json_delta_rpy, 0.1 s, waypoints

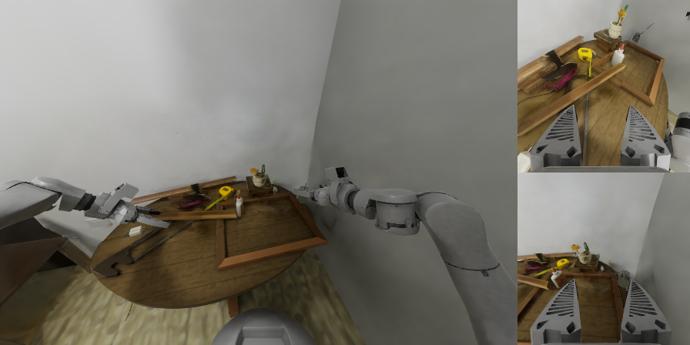R 545 -198 301, 83 21 -51, 24 -97 0, 119. L 493 460 173, 36 -52 -78, -67 -72 17, 119. Base. Camera 50 22 706, 84 -1 -54, -1 -100 0

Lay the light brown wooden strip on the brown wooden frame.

{"right": {"position": {"x": 0.2, "y": -0.4, "z": -0.4}, "rotation": {"roll": 0.0, "pitch": 0.0, "yaw": -0.1}}, "left": {"position": {"x": 0.2, "y": 0.4, "z": -0.7}, "rotation": {"roll": 0.1, "pitch": 0.1, "yaw": 0.0}}, "base": {"forward": 12.6, "left": -8.2, "turn_left": 0.3}}
